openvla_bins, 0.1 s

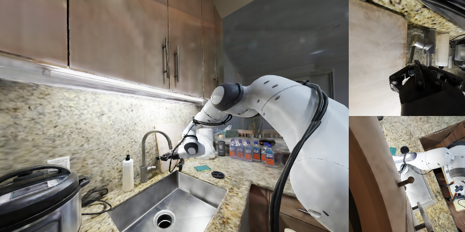R -120 314 817, -95 27 15, -16 -4 -99, 3. Camera 587, -2 -100 1

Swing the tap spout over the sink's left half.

137 124 127 129 128 128 43
